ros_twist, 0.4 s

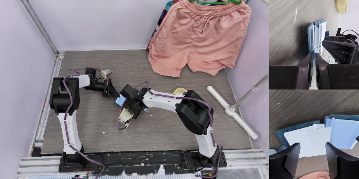R 308 41 25, 17 28 -94, 49 81 33, 52. L 367 127 33, 1 -92 -38, -16 -38 91, 5. Camera -94 29 904, 49 0 -87, -3 -100 -1

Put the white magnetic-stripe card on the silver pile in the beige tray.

right_twist: {linear: {x: 0.002, y: 0.001, z: -0.001}, angular: {x: 0.02, y: -0.01, z: -0.01}}
right_gripper: {position: 0.050}
left_twist: {linear: {x: 0.002, y: 0.001, z: -0.001}, angular: {x: 0.00, y: 0.00, z: 0.00}}
left_gripper: {position: 0.000}
